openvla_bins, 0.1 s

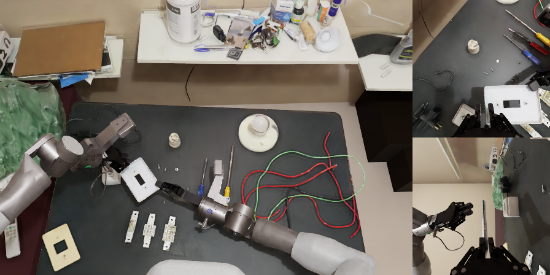R -141 140 1117, -91 -37 17, 0 42 91, 7. L -234 63 1107, 40 10 91, 59 73 -34, 14. Camera 1198, 0 -42 -91

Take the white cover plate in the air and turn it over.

128 128 128 128 128 128 0 124 122 119 128 128 128 50
